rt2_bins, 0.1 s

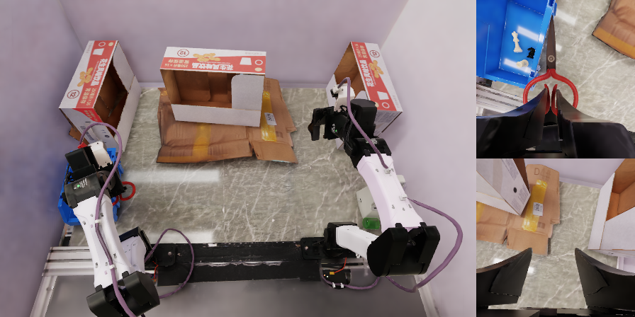R 343 -279 238, 85 19 -48, 21 -98 0, 83. L 171 369 163, 54 15 -83, 37 -93 7, 19. Camera -191 45 943, 50 -6 -86, -5 -100 4

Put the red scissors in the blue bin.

0 128 128 128 128 128 128 0 128 134 129 127 129 128 255
